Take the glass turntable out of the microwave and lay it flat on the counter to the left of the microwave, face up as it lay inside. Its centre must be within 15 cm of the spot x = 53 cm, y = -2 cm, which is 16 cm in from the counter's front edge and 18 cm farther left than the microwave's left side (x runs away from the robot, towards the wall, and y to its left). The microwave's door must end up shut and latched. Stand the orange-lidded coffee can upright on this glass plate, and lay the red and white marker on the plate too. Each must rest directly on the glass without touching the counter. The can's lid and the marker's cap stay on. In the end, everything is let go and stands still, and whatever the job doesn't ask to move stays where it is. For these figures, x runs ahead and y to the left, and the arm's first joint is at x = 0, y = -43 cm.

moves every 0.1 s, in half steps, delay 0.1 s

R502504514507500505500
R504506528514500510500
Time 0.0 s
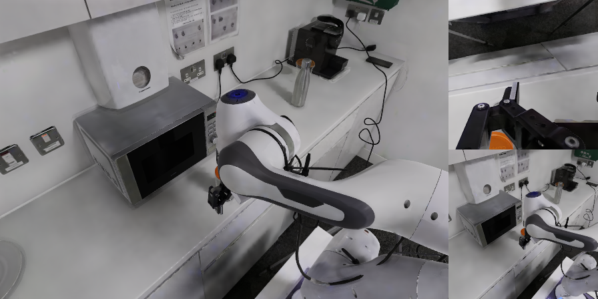C543 R503662365499600495418496442088e597600294

R510516559530498520500
R520524586543496527500
R530530611557494537500
R540534623566494542500
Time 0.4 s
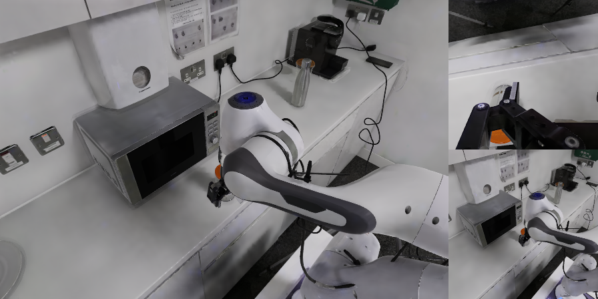C543 R501664374490599508419496442088e599602292

R543534617566494542500
R544534606563494540500
R538528587554494534500
R534524573547494529500
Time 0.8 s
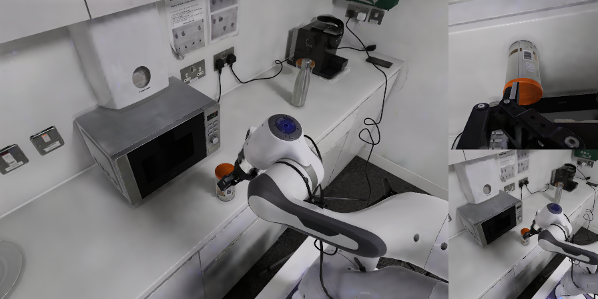C543 R504668392470589536420497440088e605611284

R529516552536494521500
R523510539529496514500
R518504523520496509500
R514500514513498504500
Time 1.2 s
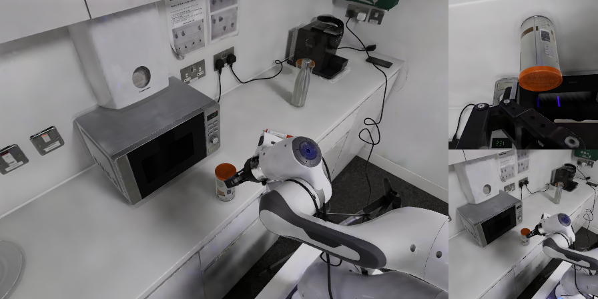C543 R506671400461579548421498438088e607614280

R513498508509498503500
R513496504508498501500
R513496504508498501500
R513498504506498501500
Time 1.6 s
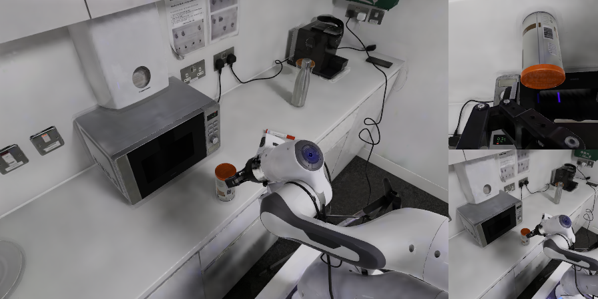C543 R506671401459576550422499438088e608615280

R512500502
R510504498
R505510495e498508490
R503516493e495502493
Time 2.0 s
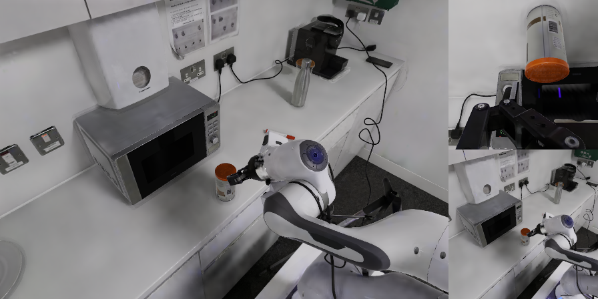C543 R508669402458574552422500438088e609616279

R501520494
R501524494
R501522494
R501522494
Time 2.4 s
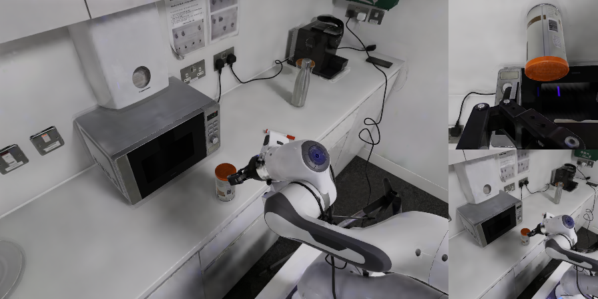C543 R508668402458574553422500437088e609617279

R501520496
R502518498
R502516498
R502512498
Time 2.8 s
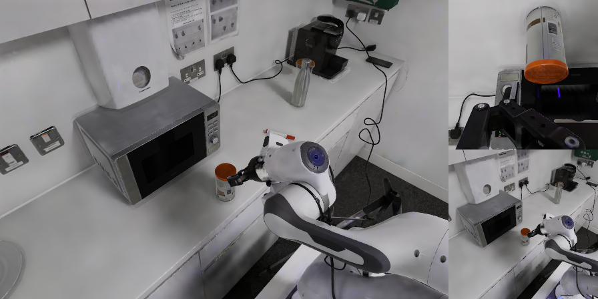C543 R508669402458574552422500437088e609617278

R500510498
R500508500e494496501
R500508500e494496501
R500504500
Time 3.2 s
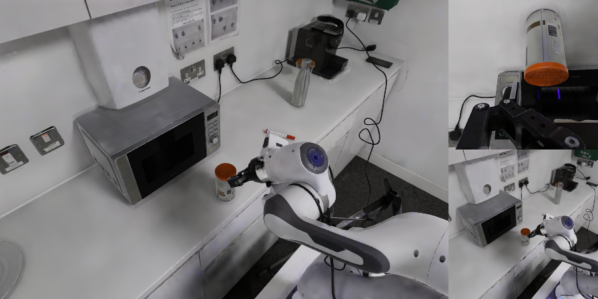C543 R508670402458575552422500437088e609617279

hold
hold
hold
hold
R490516514
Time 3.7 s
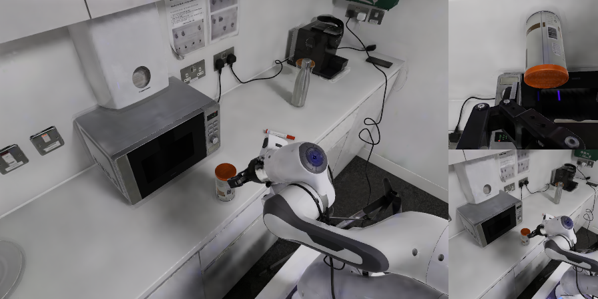C543 R508671402459575551422500437088e608616279

R480536526
R467566546
R455592562
R454600566
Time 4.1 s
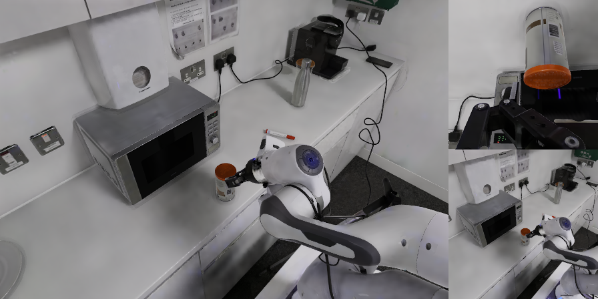C543 R506673404458574552422500437088e606612282

R456602564
R462580555
R464550550
R468510542
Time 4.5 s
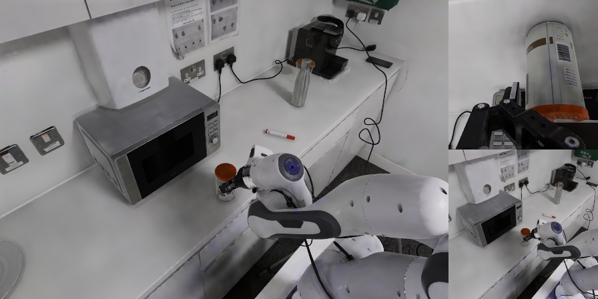C543 R501690410459576551422500438088e591596299

R470478539507498503500
R472454537509498505500
R472440537511498506500
R470436537511498506500
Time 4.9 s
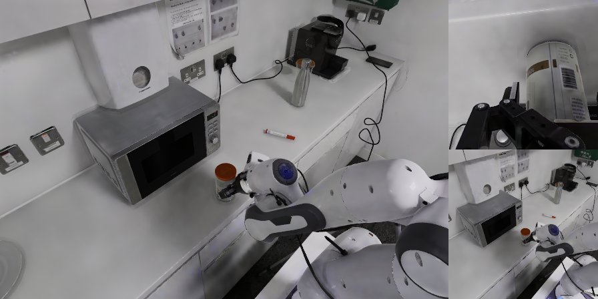C543 R501699411461579548422500438088e584592308

R472436537511498506500
R473440535509498507460
R478450528507500505460
R486468516505500503460
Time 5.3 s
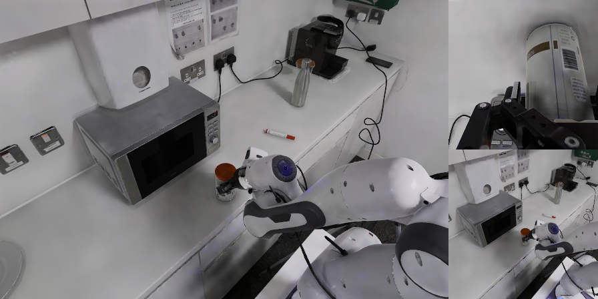C543 R499695413460576550422500437085e584592308

R495486505500500502460
R500498498498500500460
R499502496498502500460
R499500496498500500460
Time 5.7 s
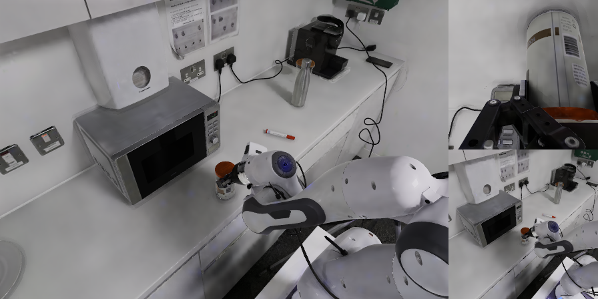C543 R498691416459575552422501437072e584592308

R497500494
R497500496
R497498496
R497498496
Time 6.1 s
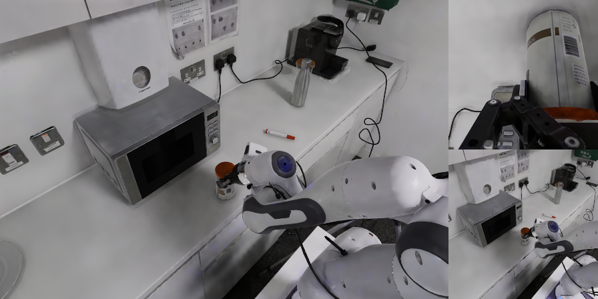C543 R498691416459575552422501437072e585592308

R498474498
R500452498
R487430496
R474416492
